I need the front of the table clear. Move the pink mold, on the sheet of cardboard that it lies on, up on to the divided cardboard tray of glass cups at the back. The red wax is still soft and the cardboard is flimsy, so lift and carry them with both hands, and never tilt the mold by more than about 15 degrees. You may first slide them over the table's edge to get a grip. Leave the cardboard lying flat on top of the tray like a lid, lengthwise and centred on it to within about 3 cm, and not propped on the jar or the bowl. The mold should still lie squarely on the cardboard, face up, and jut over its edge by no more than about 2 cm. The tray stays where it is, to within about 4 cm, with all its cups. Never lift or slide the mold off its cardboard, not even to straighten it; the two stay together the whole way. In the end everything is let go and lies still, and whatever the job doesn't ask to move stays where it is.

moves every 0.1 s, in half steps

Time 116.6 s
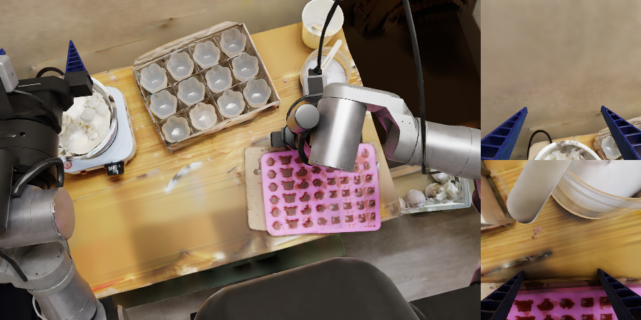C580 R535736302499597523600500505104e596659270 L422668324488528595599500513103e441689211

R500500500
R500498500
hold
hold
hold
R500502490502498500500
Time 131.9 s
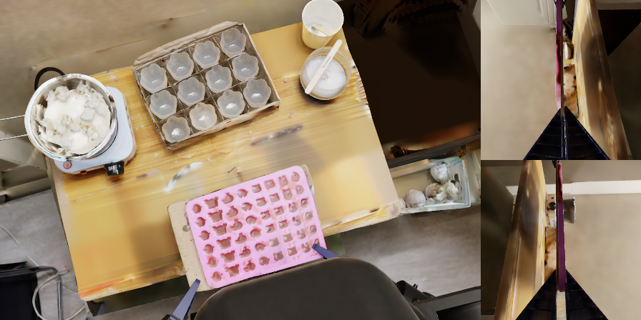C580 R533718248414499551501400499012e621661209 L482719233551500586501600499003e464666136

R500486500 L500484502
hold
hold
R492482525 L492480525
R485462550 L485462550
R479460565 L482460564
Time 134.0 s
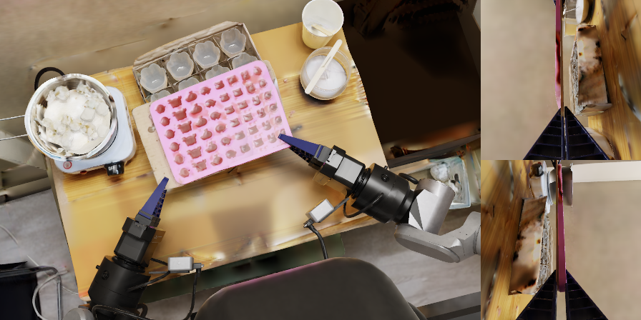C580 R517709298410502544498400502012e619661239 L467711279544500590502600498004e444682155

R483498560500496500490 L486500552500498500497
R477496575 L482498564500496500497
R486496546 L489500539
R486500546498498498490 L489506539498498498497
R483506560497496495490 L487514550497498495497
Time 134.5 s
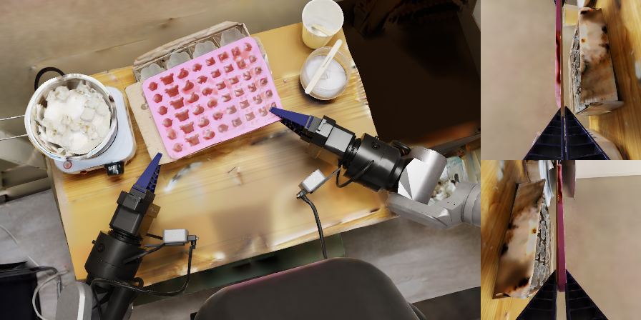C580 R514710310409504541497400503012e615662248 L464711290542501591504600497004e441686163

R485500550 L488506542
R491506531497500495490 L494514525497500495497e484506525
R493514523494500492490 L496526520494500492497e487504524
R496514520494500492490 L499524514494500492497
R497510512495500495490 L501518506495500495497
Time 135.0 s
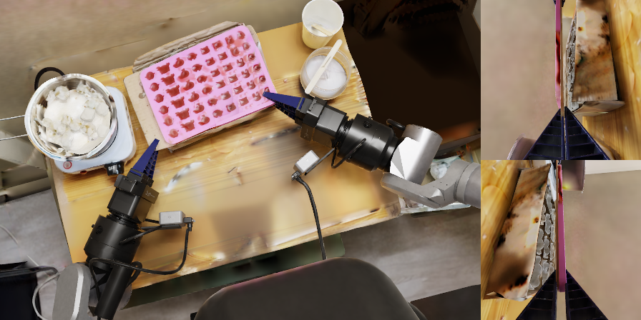C580 R511713318409510540492401507012e612661254 L462716297541503591509599493004e438688171

R500504508 L502510502
R501498506 L503502503
R501494504500502500514
R501494504502500500512
R515498499502500500509
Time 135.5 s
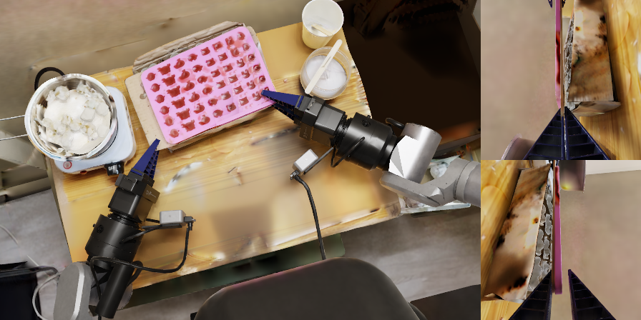C580 R510712318409511539491401507023e612661254 L462717298541503591510599492004e438688172

R528508494
R545514483 L498500500500500502497
R554520477 L498502500499500506497
R557512464498502498516 L498504500496502507497
R552500450498502498516 L500504500496502507497
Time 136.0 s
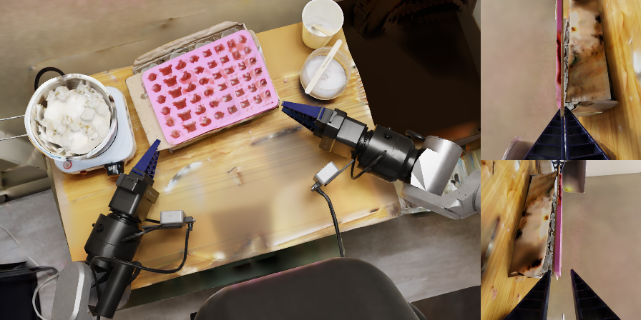C580 R521714312409511539491401506033e617657250 L462718298542506591506599490004e436687171

R536496459498502500510e526472483 L500502500497500505497
R525480463498502500522e525464487 L500502500499500504525
R521464453498500498521 L500502500500500502525
R519470461498500498511 L500502500500500500518
R512474476498500500522 L498500498500500500505
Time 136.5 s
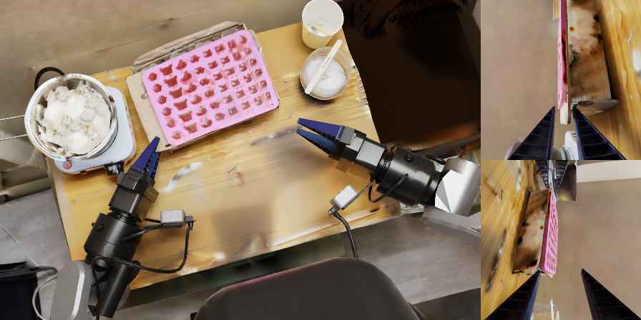C580 R526707301409511540491401507063e624648246 L462718298542507591504599490026e435687171

R510472484498500500521 L497502495
R508484490498500498512 L488504471
R505500497 L479504448
R504506501 L480492436500500502516
R505504503 L486480433500500502515
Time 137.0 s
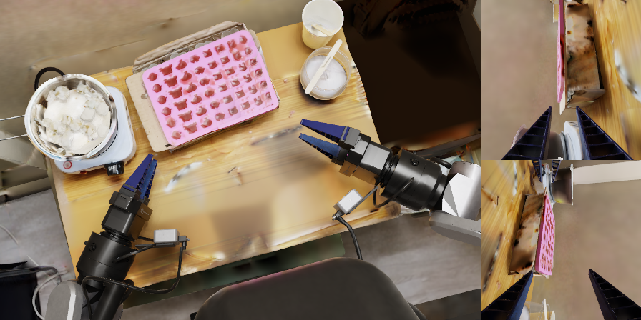C580 R527703299409511539491401507079e625645245 L459717287542508590504599490039e435684163

R505504503 L490478434500500500509
R505506503 L496470446500498500522
R504504501 L501468461500498500521
L502468472500500500512
L499476477
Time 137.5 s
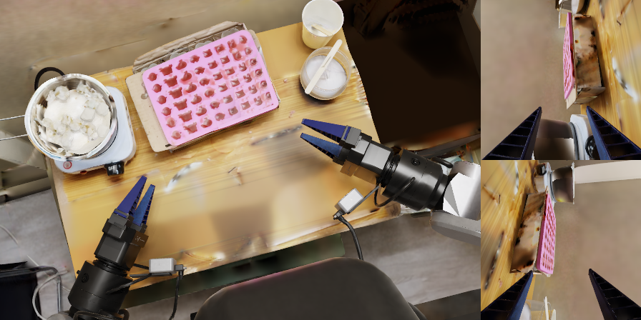C580 R527704300409512539491401508079e625645245 L459710276542508591504599490064e436677152

L500480482
L499484485
L498490491
L497490493500500502516
L499488494500500500516
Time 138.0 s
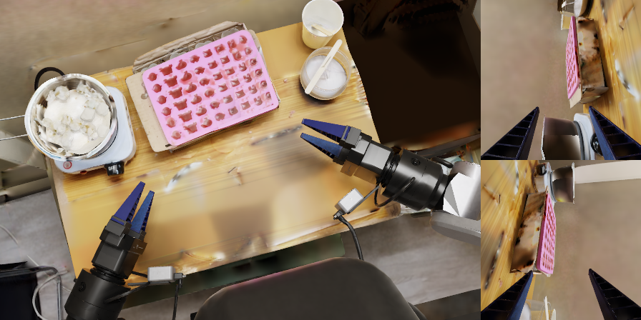C580 R527704300409512539491401508079e625644245 L459707274542508590504599489070e435674148

L499488494500500500509
L499488494
L499490494
L499494496
hold
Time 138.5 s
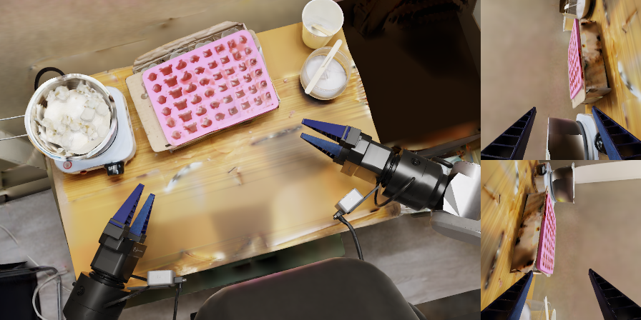C580 R527704300409512539491401508079e625644245 L460704272542508590504599490079e435672147

hold
hold
hold
hold
hold
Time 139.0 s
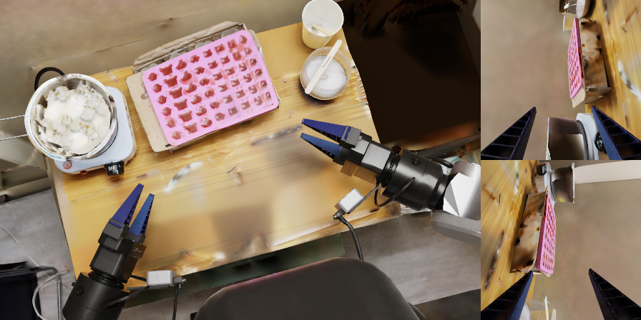C580 R527704300409512539491401508079e625644245 L460704272542508590504599490079e435672147

hold
hold
hold
hold
hold
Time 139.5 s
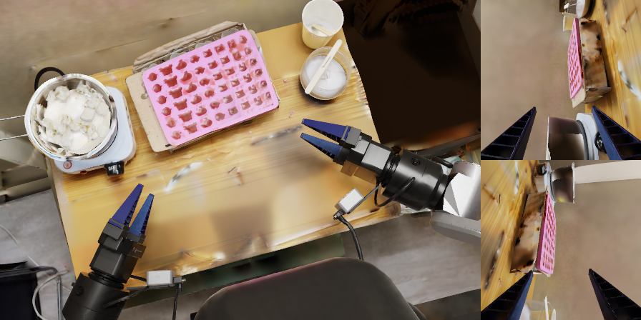C580 R527704300409512539491401508079e625644245 L459704272542508590504599489079e435672147

hold
hold
hold
hold
hold
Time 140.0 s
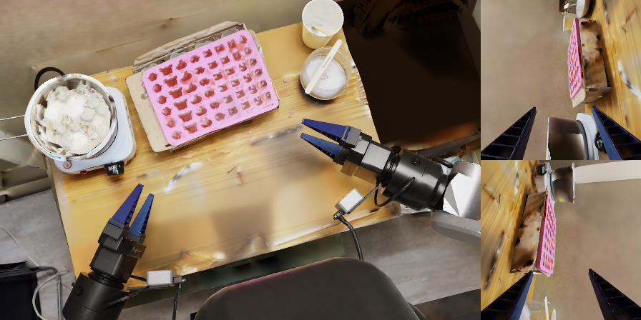C580 R527704300409512539491401508079e625644245 L459704272542508590504599489079e435672147

done
